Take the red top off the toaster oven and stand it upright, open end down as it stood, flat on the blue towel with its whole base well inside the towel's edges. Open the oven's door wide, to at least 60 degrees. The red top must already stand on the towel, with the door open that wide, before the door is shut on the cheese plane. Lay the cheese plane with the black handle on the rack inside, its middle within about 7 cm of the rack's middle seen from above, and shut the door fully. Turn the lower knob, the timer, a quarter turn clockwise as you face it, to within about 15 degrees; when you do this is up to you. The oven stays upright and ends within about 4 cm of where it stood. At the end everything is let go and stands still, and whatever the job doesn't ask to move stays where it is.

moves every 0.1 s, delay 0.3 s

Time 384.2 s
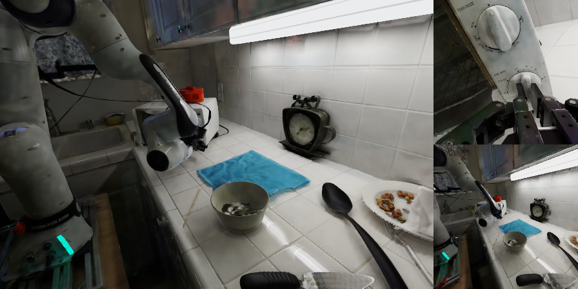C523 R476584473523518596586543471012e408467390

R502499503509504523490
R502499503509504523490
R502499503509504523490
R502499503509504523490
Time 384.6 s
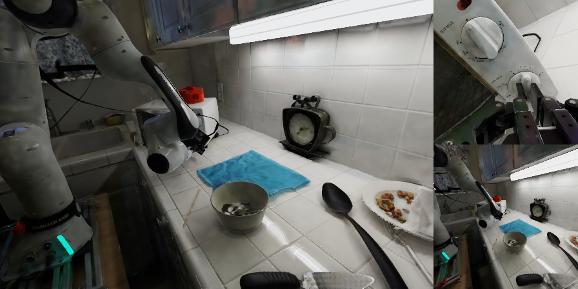C523 R476584473523516596572564472012e409468391

R502499503509504523490
R503500503508504523490
R503500503508504523490
R503500503508504523490
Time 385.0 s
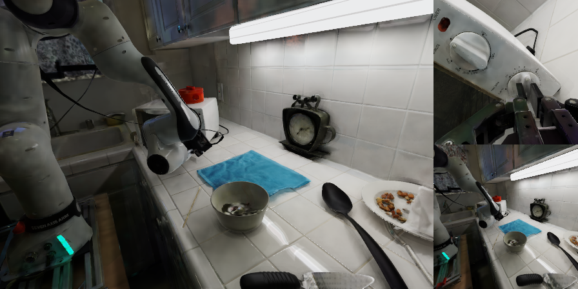C523 R476584473523515596553581475012e409468390

R503500503508504523490
R503500503508504523490
R503500504507504523490
R503500504507504523490
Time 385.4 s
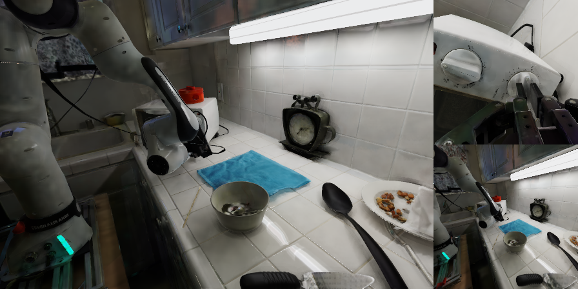C523 R476584473523514596531593479012e410468390

R503500504505503516490
R503500504504502509490
R503500504502501504490
R503500504
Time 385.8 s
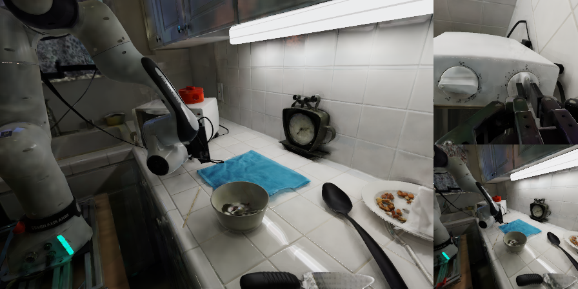C523 R476584473523514596507598484012e410468390

R503500504
R503500504
R503501504
R503501504
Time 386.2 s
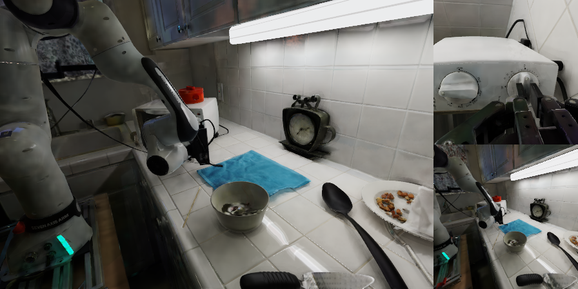C523 R476584473523514596501599485012e410468390

R503501504
R503501504
R503501504
R503500504
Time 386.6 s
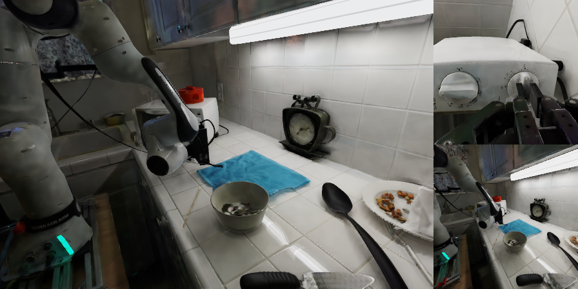C523 R476584473524514596501599485012e410468390

R503500504
R503500504
R503500504
R503500504500500499519
R503500504500500499519
R503500504500500499519
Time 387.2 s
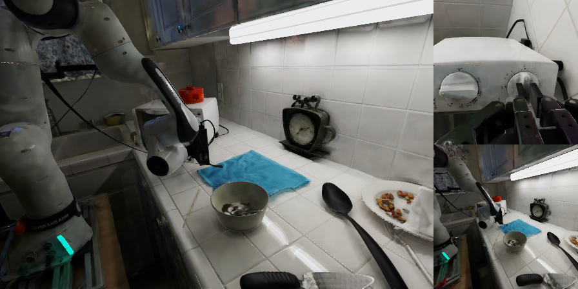C523 R476584473524514596501599486012e410468390

R502504501499500499510
R501505500
R500505498
R499505497
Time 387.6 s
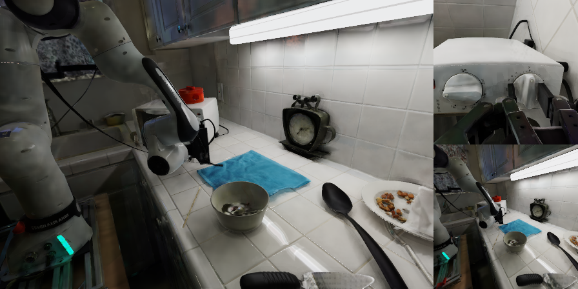C523 R477583474524512596501599487031e410468390

R499504497
R499504497
R499505497
R499504497
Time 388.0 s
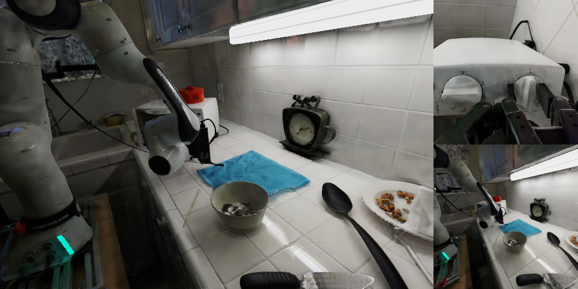C523 R477583475524512596502599487032e411468390

R495502486
R491499476498499501500
R477486471495493504518
R463473469493487508518
R455454476492482511514
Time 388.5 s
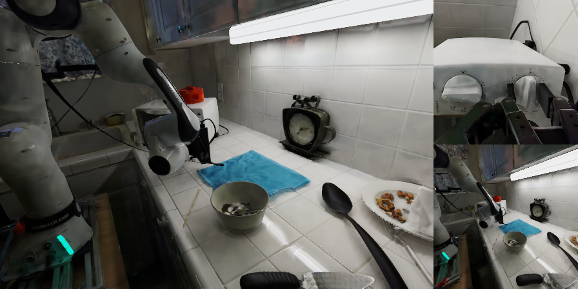C523 R477583474524512596503599487032e410468390

R452439484491480512500
R450434488490480512500
R448435488490480511500
R446440493489480511500
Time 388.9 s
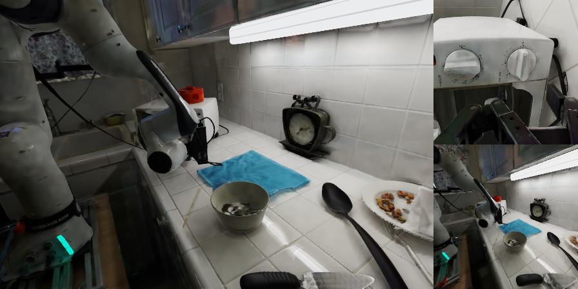C523 R468581468508520598498598480050e404465384

R444444498489480512500
R448454509490483510500
R452462518492485509500
R458469522493487508500
